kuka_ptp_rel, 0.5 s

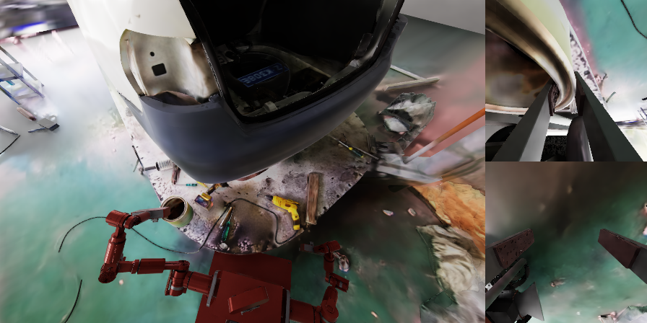R joints 140 -59 -101 -102 50 140 25, 376 -400 -307, 2 2 -100, 2 -100 -2, 94. L joints -111 35 72 -88 64 -102 -23, 352 593 133, 43 16 -89, -32 95 2, 18. Torso joints 0. Base. Head 28 24. Camera 178 53 1093, 53 12 -84, 22 -98 -1

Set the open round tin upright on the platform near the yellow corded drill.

L: PTP_REL {A1 1.05, A2 2.80, A3 -1.40, A4 6.16, A5 -2.99, A6 -2.64, A7 5.53}
L: GRIP(0.0)
